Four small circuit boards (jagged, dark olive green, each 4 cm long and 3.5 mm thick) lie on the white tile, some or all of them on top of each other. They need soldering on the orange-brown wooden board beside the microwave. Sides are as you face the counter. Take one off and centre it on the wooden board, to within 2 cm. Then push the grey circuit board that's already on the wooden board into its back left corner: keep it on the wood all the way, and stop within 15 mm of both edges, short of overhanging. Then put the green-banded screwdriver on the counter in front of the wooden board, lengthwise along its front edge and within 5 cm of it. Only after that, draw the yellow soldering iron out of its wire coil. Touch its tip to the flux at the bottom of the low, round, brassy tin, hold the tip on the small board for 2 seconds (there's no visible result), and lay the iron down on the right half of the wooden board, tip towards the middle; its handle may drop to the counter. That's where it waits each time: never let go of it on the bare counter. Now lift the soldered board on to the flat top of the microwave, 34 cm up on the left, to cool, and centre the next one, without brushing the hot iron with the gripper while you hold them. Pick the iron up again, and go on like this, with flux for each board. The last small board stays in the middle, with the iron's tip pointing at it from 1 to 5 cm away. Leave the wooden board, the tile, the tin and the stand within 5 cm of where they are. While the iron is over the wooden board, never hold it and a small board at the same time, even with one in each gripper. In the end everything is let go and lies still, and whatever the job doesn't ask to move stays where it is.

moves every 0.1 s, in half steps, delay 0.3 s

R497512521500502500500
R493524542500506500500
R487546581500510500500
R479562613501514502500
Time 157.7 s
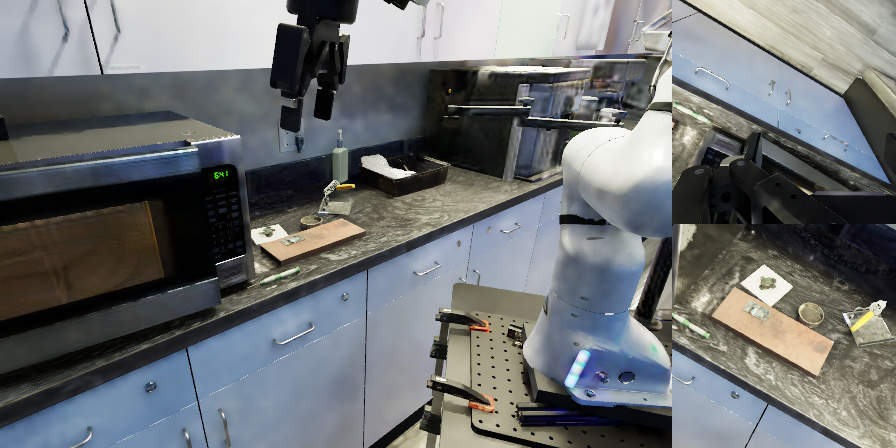C525 R491525367483598504467498406088e623465371

R475578644503516501500
R473588659503518501500
R473592666503518501500
R473592666503518501500
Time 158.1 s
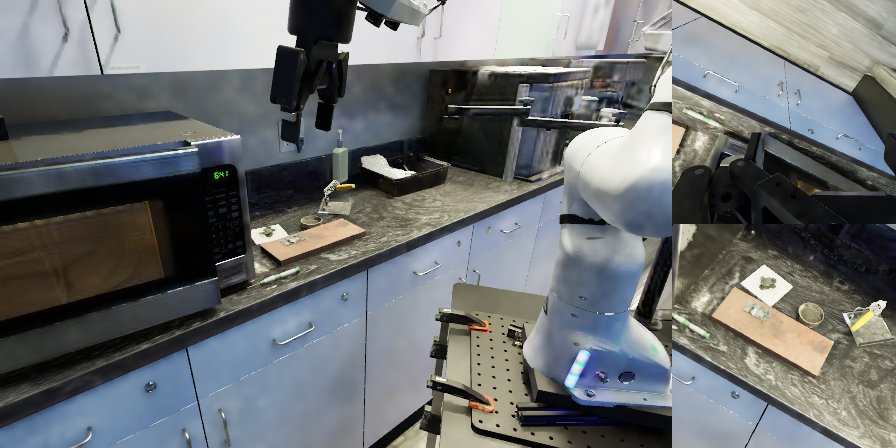C525 R490532377483599504461497408088e621465371

R472592665503518501500
R470592666503518498500
R469592664503518498500
R467592665503516498500
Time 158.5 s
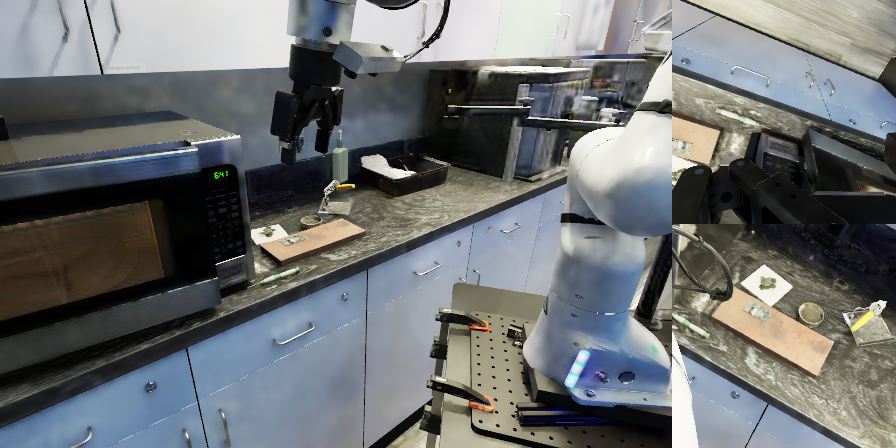C525 R487545401484599506450497413088e614463373

R465592666502516499500
R463588670502518499500
R460588672503518498500
R456588674503518498500
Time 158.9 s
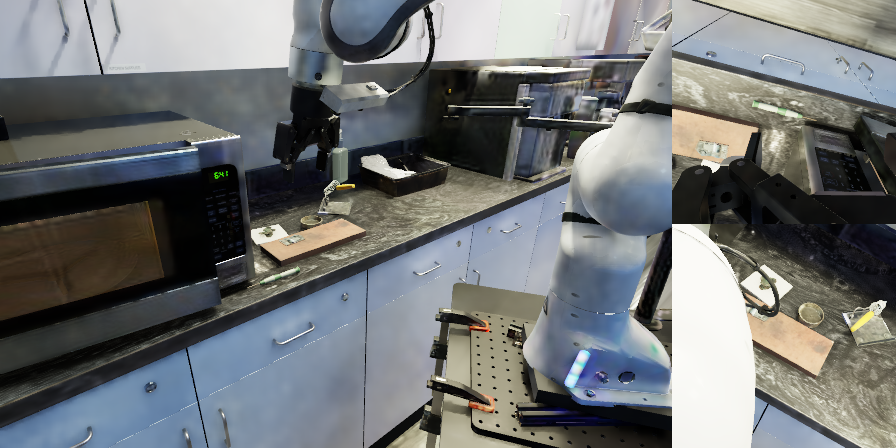C525 R484559424485599508441498419088e602461379

R455590675503516498500
R455592675503516498500
R457588672503516498500
R457584664503516498500
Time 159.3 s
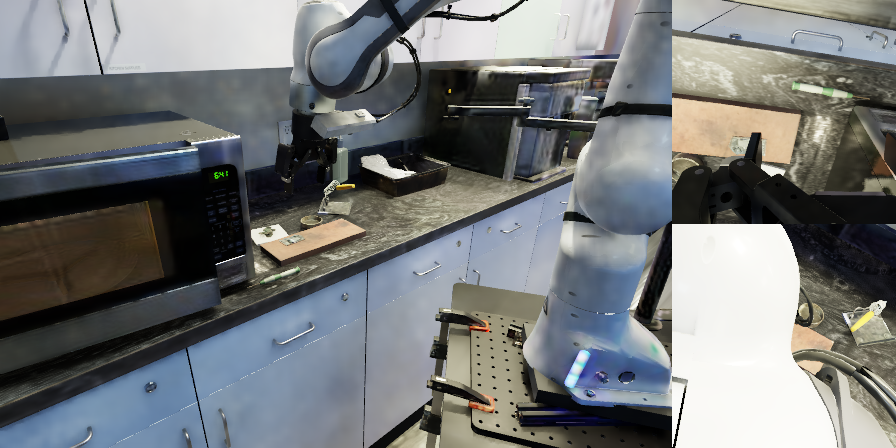C525 R481573447487599510432498427088e587463388

R461570641504512500500
R463556618504510500500
R466540592503506501500
R470528576503504501500
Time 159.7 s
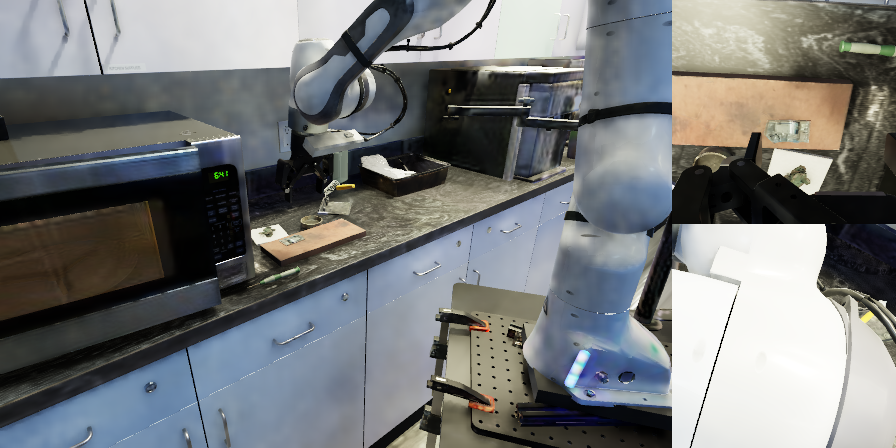C525 R478586470489599511425499434088e572469400

R477514553
R482504535
R486498523
R489494516
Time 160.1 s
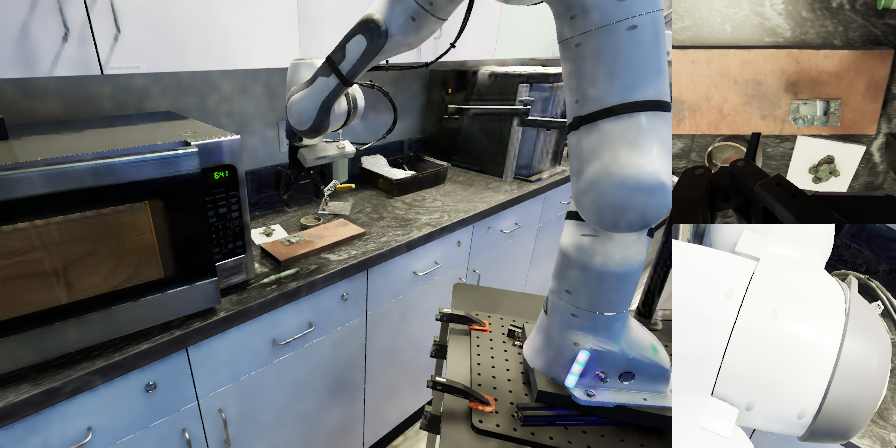C525 R475594482490599513422501438088e564474407

R492494514
R493496511
R497500507
hold
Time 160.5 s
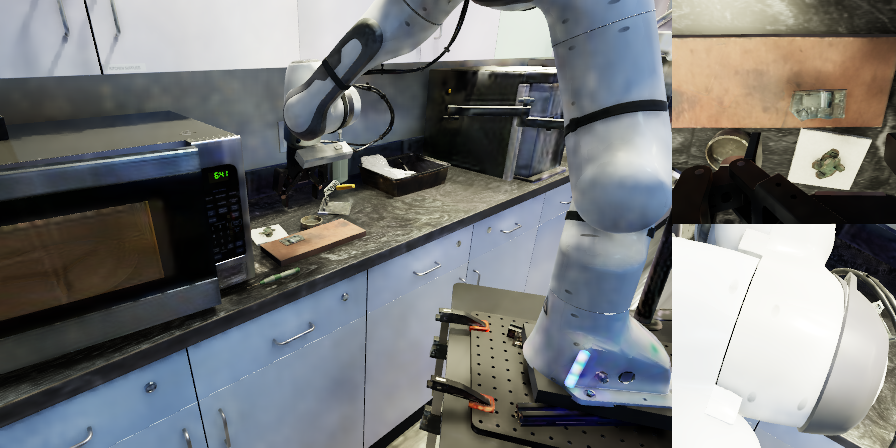C525 R474594484490599514422501438088e562476409

hold
hold
hold
hold
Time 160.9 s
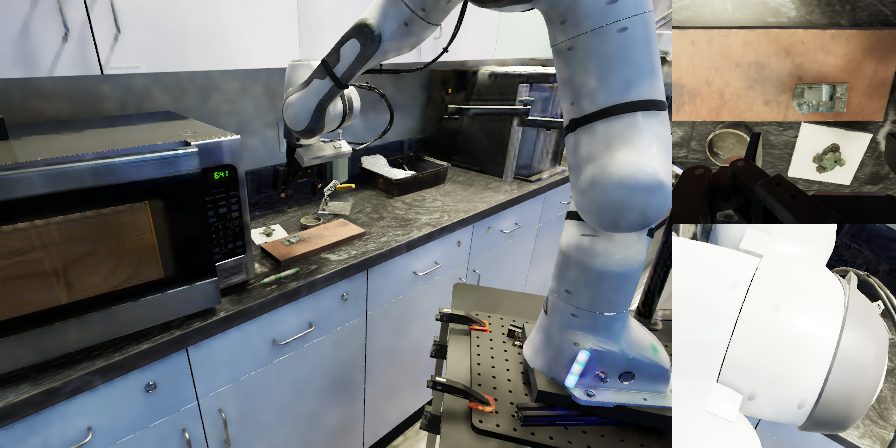C525 R473594486490598514422501437088e562476409

hold
R492502505500492500474
R483508511500482500474
R464518525499464498477
R450530537499450498487
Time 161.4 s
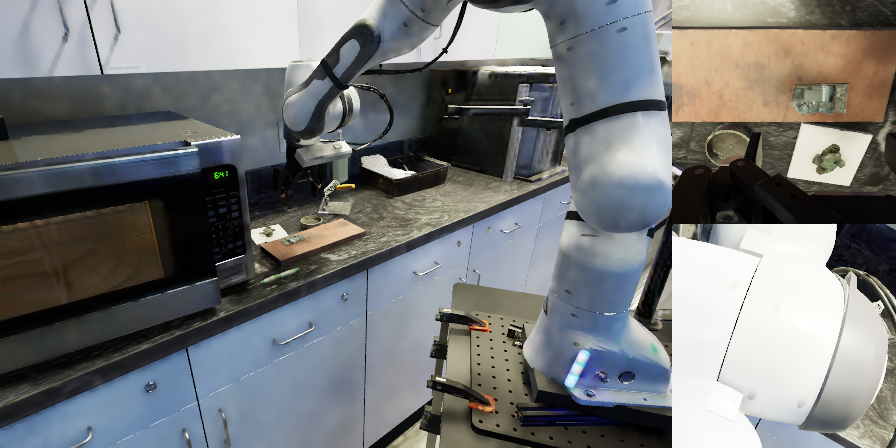C525 R473594486490599514422500437086e561477410

R434540549496436498500
R425548554495428496500
R419550559495424496500
R414550562495422496500
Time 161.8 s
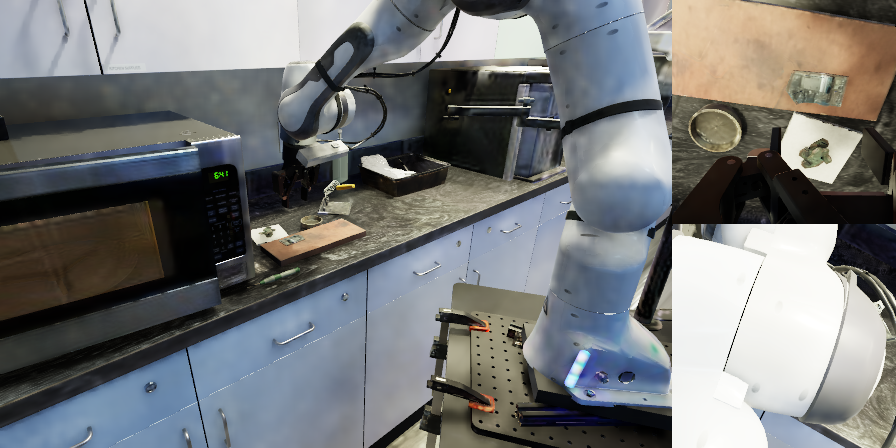C525 R469596489487598513435501424061e559480413

R418550557495428496500
R421548555496432498500
R433548547496444498500
R442548544496452498500
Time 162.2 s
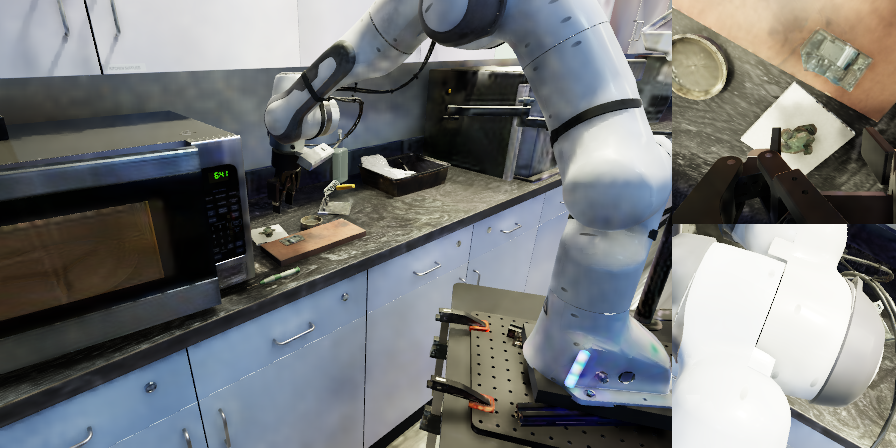C525 R459602496486599506468502405061e553490422

R457548537499464498500
R467548530501474497500
R482544523501484497500
R489538516501492497500
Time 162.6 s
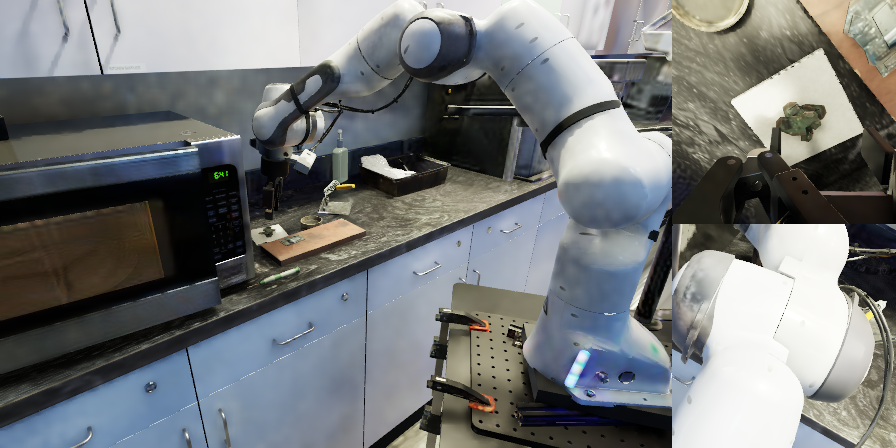C525 R451610501485599500497500400061e548503430

R496530512
R499522510
R499514510
R499510510
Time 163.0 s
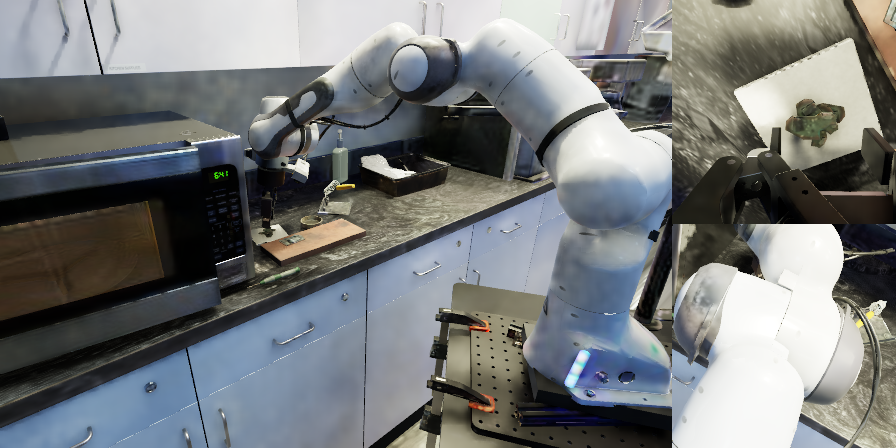C525 R447617503485599499505499400061e545512433

R501508509
R501508509
R501504509
R501502509
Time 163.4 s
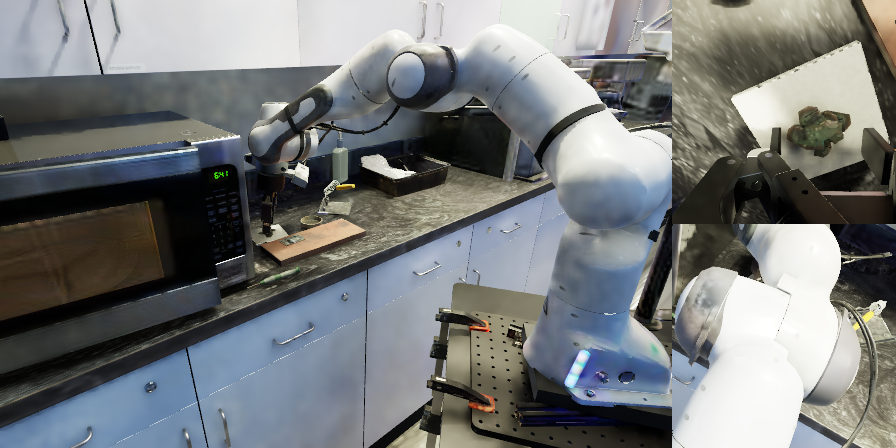C525 R447620503486599498505499400061e544514434

R499498510
R499496510
R499496510
R501498509
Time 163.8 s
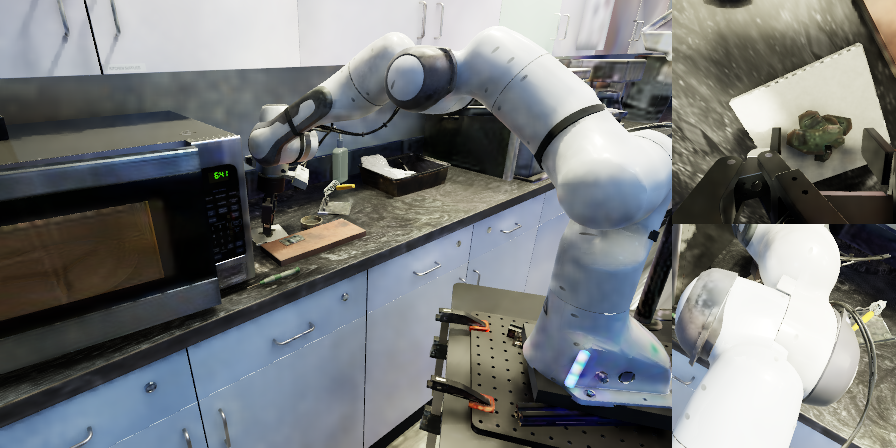C525 R447621503486599498506499400061e544515434

R502498506
R500500504
hold
hold
hold
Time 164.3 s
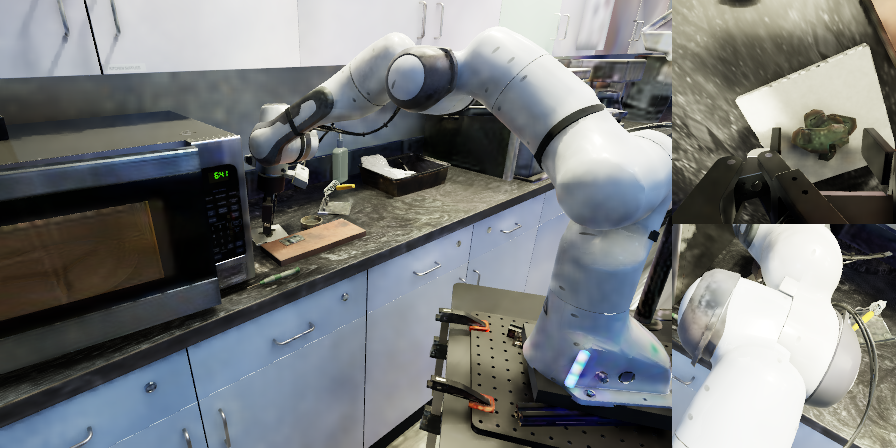C525 R447621504486599499507500400061e544516434

hold
R501500497499502498460
R502500499500500500460
R502500499500500500460
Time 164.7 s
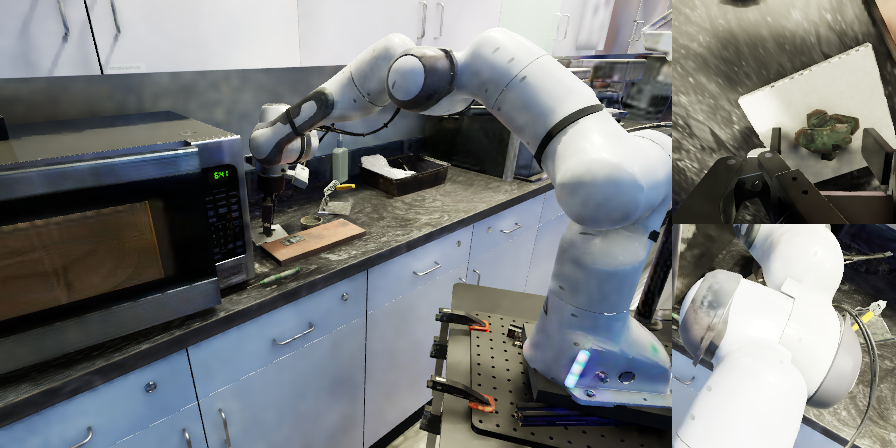C525 R447621505486599499506500400061e545516435

R502500499500500500460
R502500499500500500461
R502500499500500500461
R506480498500500500461
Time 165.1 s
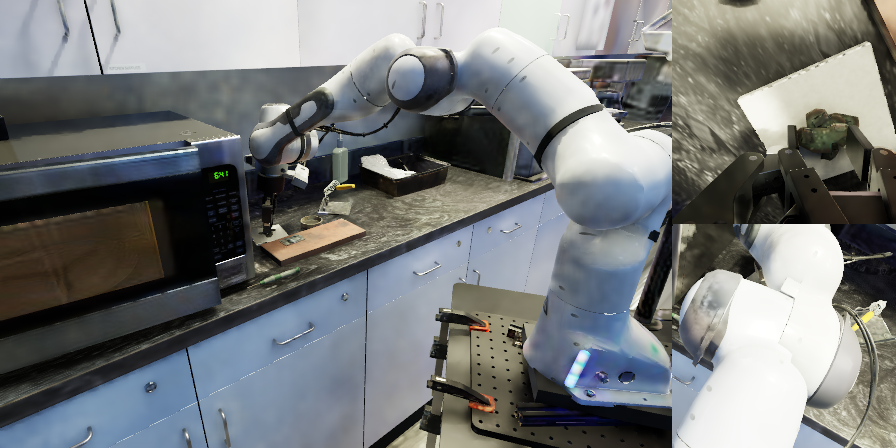C525 R447621505486599499506500400040e545516435

R510458496
R553444483499510498490
R598432469499518498490
R644440451499524498490
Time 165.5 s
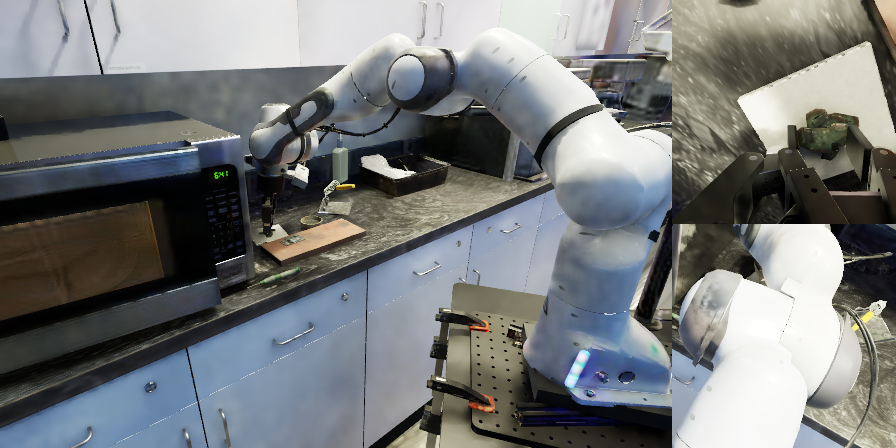C525 R447621505486599499506500400040e545515434

R676452438499528498490
R679468432499528498490
R670480428498528501490
R644492435499524503490
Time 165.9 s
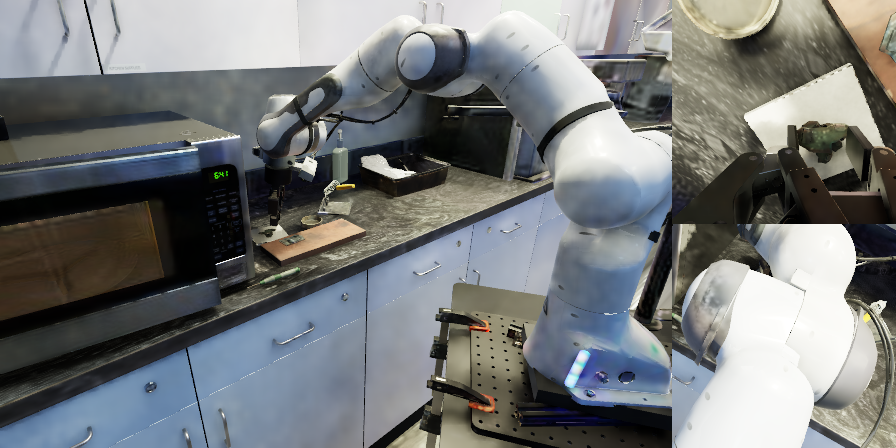C525 R455615504486599501498500400040e549506433

R619500441499520503490
R587510454501516502490
R561518466501512502490
R540518477502508503490
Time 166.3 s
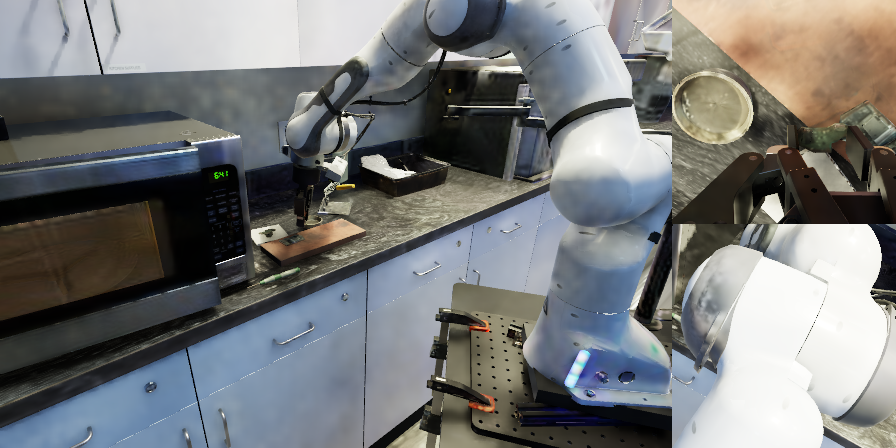C525 R475614498487599501487500401040e559491429

R525518484502506503490
R520514490502504503490
R515512493
R512510497
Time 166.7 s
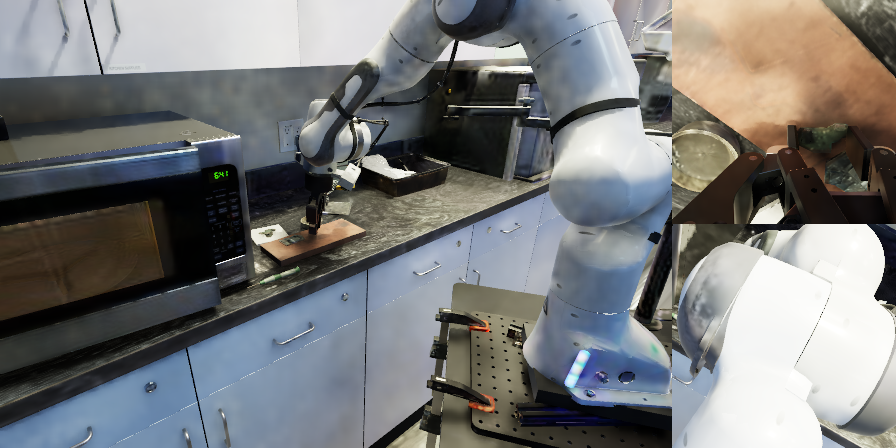C525 R482618494488599502483500401040e561487427

R511510498
R512508500
R512506500
R509504499
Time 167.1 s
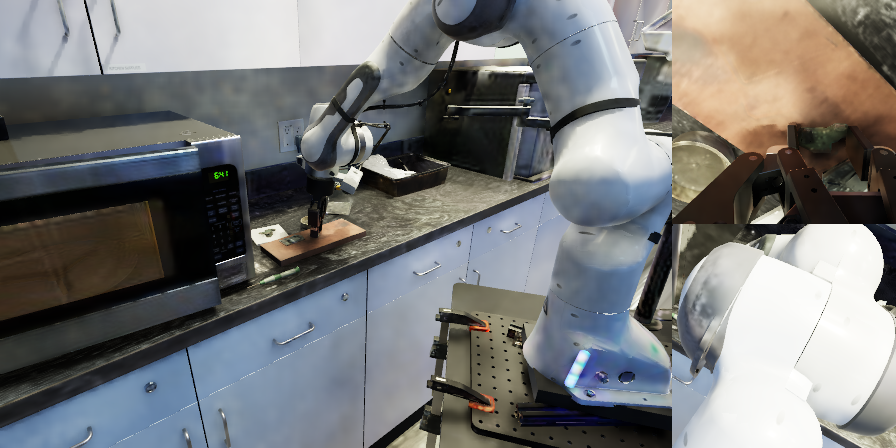C525 R483620494488599502483500401040e561487427

R509502499
R509502499
R509500499
R507498496
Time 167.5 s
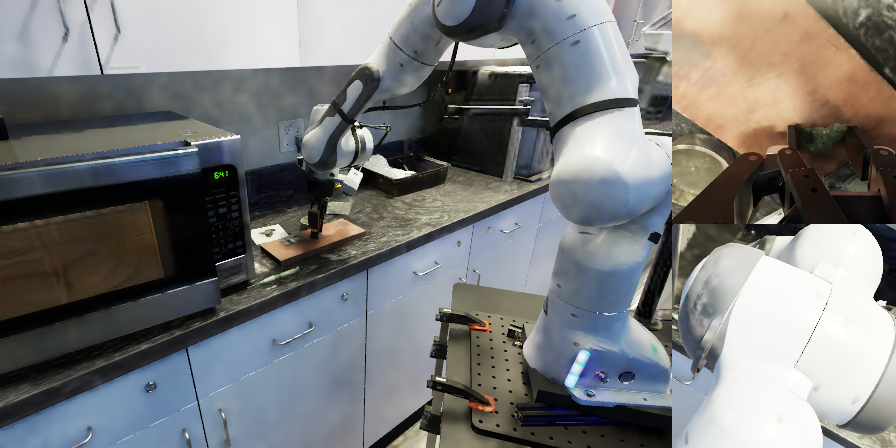C525 R483620494488599502483500402040e561488427

R506498494
R506498494
R506498494
R506498494
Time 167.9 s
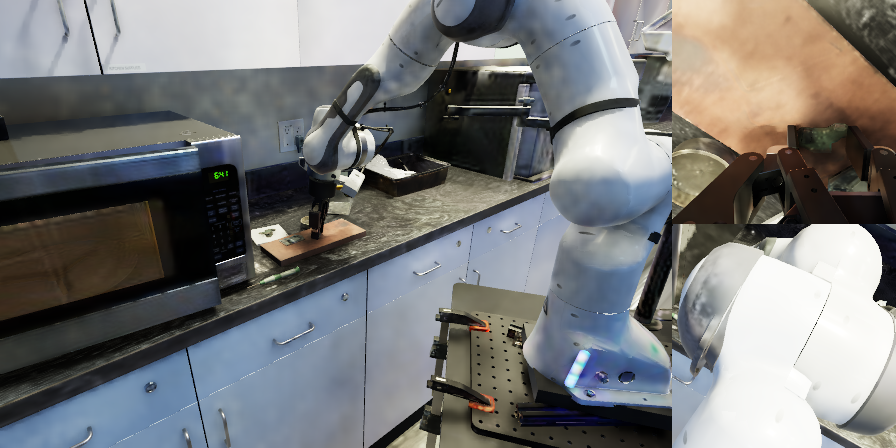C525 R483621494487599503481500402040e561488427

R505498497
R502498499
hold
hold
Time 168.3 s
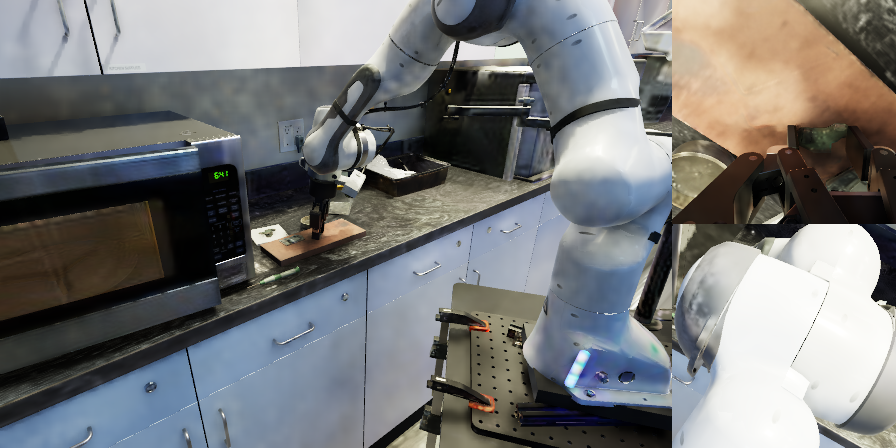C525 R484621494487599503481500402040e561487426

hold
hold
hold
hold
